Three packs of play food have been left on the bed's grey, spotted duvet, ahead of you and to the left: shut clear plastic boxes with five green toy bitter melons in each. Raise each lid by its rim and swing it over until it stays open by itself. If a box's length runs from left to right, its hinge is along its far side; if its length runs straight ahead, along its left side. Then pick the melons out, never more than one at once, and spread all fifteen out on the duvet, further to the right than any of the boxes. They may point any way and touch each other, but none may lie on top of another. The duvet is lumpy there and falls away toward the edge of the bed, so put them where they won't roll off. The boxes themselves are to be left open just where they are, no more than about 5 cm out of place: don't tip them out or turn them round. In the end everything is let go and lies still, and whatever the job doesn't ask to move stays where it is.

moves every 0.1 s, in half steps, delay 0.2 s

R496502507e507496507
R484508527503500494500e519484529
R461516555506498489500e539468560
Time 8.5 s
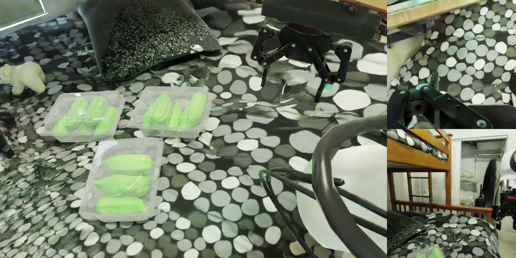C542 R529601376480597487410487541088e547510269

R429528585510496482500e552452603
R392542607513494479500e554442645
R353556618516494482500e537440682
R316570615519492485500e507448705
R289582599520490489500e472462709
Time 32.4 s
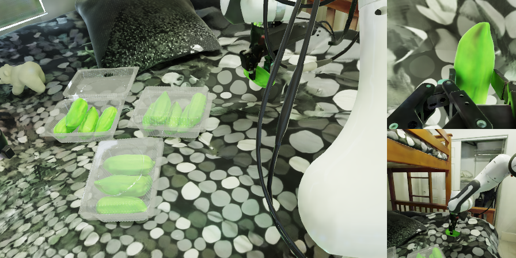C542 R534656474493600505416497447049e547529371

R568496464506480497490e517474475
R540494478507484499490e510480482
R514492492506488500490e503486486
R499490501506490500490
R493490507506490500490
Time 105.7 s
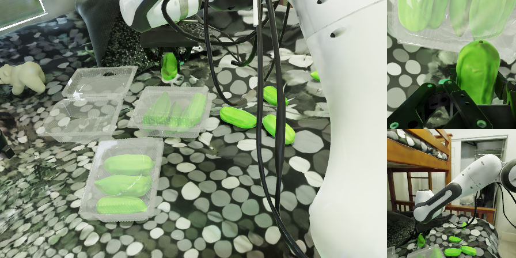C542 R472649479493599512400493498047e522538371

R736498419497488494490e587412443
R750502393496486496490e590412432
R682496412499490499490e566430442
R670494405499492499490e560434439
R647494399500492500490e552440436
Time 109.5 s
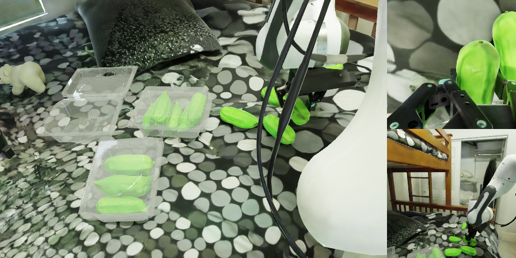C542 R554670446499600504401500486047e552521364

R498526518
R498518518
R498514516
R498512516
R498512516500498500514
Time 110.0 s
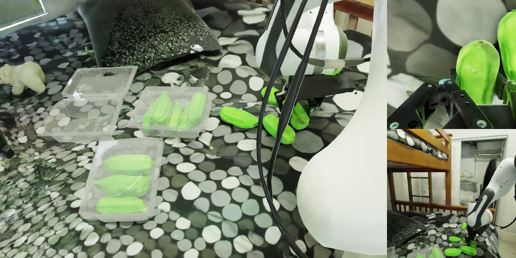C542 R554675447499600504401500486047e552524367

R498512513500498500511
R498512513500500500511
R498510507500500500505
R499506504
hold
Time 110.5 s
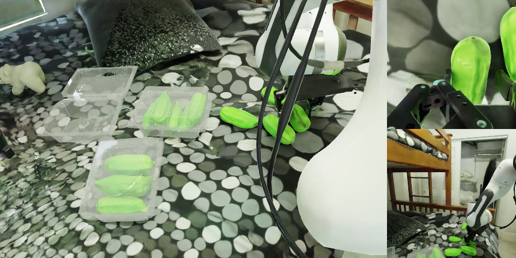C542 R554676448499600505401500486058e552525368

hold
hold
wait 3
R499468499
R500438497
R499410496497500500512
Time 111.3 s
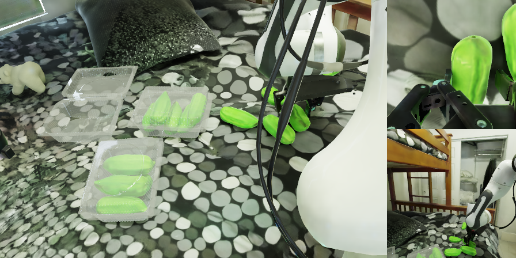C542 R554676449499600505401500486058e552525368

R500390489497500500512
R499412482494500500510
R500440475
R500472469494500500500
R502490467493500498500
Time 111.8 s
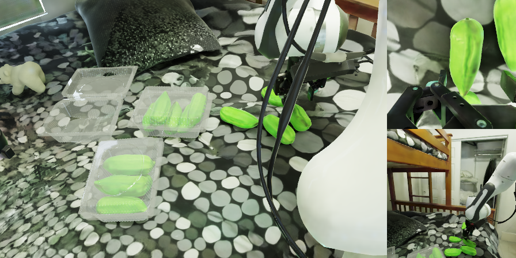C542 R554664452499600507401500485070e552520363

R502496470492500500500
R502494473494500500500
R503492480
R503490486
R503492492
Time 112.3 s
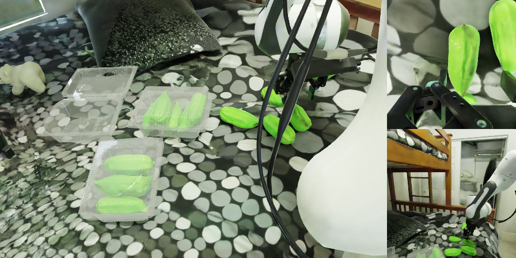C542 R554662450499600505401500485070e551518361

R503494497
hold
hold
R501504501
R501504501
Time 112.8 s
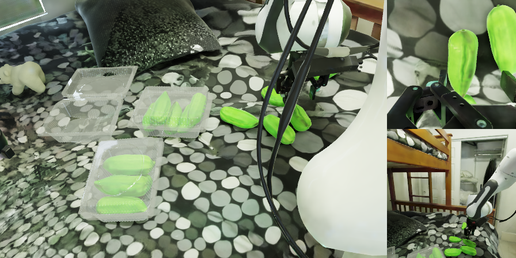C542 R554661448499600504401500485070e551517359

R500504503
R501502504
R501502504
R501502504
R501502504
R501502504
R497502503e500502503
R486500500500494500500e496500501
R467498498500488503500e489498497
R445494492501480504500e482494493
R420490486501472507500e475490485
R400486477503464511500e468484478
R384480467504458513500e465480470
R375474457505452514500e462474461
R369470449507448513500e461470454
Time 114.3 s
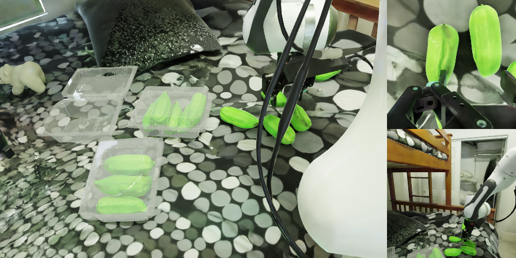C542 R543661447495600504405497470070e548517358

R365468439510444513500e461468449
R364468432511440514500e464468443
R365468425514438514500e467468440
R370468417517436514500e470468437
R374470410517436514500e473468435
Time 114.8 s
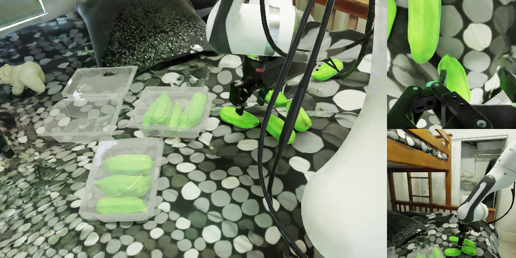C542 R517657438485599502422489438070e540513352

R380470405518436513500e477470433
R390470401518436513500e481470432
R398470398521438513500e487472432
R408472397521438513500e492472432
R421472398521440513500e497474433
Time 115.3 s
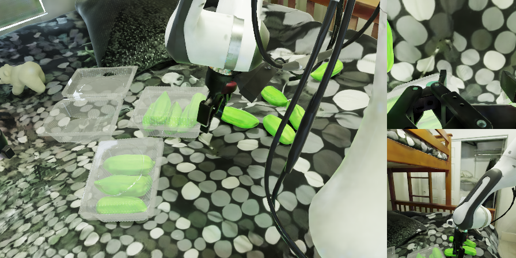C542 R492653421474597500456488411070e535509343

R431474400522444512500e502476436
R442476406522448512500e505478439
R452478410521452510500e509480444
R462480417520456509500e511482448
R470482426518462507500e513484454
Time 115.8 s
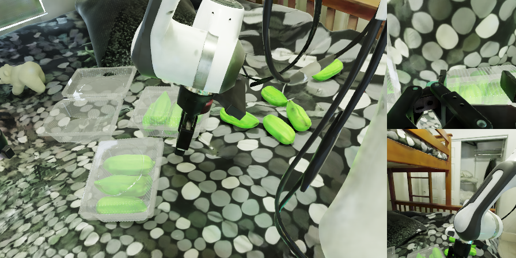C542 R475650401466594497495495400070e532505334

R478484437518468507500e515486458
R485484450517474506500e515488463
R492486463514480503500e513490470
R497488477511488503500e512492478
R502490490510494502500e510494482
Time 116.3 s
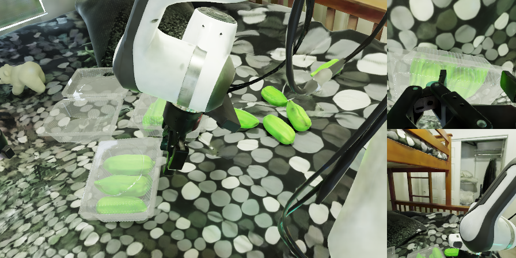C542 R468649388462593495517501402070e533503328

R504490499508498500500
R504492501508500500500
R504492501507502502500
R504492501507502502500
R503492500
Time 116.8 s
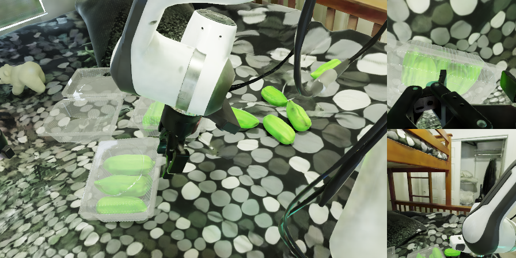C542 R467648385462592495524504403070e534503326

R503494500
hold
hold
hold
hold
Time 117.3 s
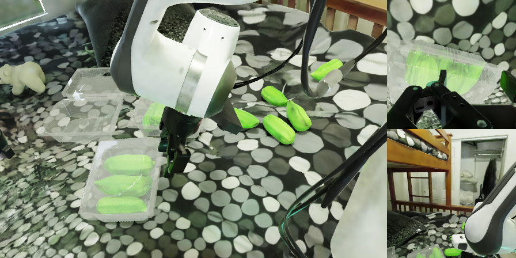C542 R468647386461592497523507403070e535502325

hold
R497520514497508503460
R497536525493514507460
R497554537490520510460
R495568547487522510460
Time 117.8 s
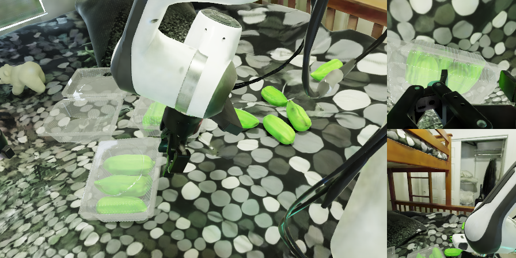C542 R468647385460592498521507402063e534503325

R494558545490516507460
R491558542491510506461
R487554532493506504471
R485550528494504506480
R484544524494504506490
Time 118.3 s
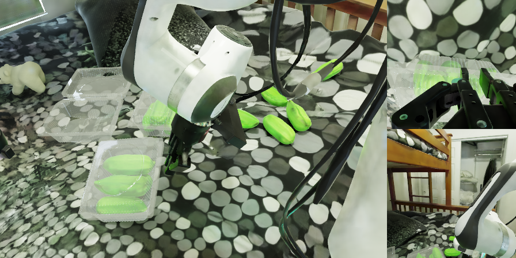C542 R469655389456590499509503401016e529506332

R487538521496502504500
R486534520496500504500
R487532518
R488530517
R487530515
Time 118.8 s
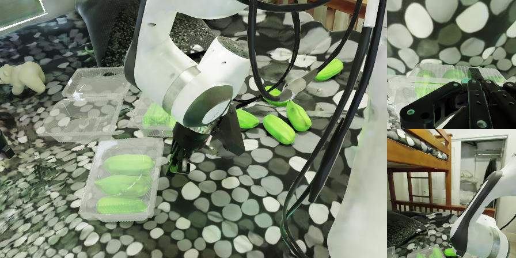C542 R469661391456590499507503400000e525509337

R487530515
R487524515
R488520514
R488514514
R488512514
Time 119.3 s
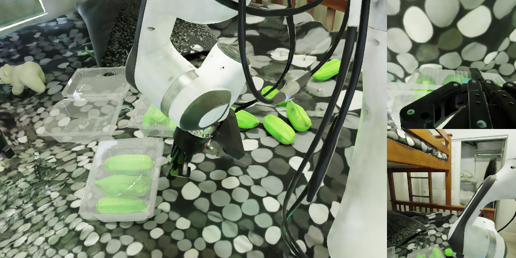C542 R468664391456590499508502400000e523510339

R488510514
R490510513
R490510510
R493510507
R494506503
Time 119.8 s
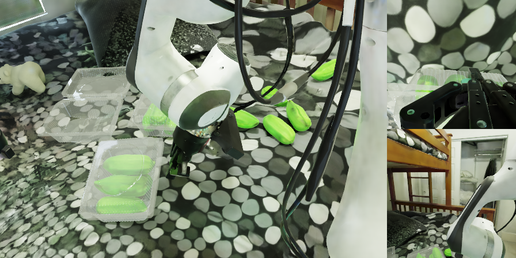C542 R468665392455589498508502400000e522511340

R496502499
hold
R500496497
R501496499
R501496499
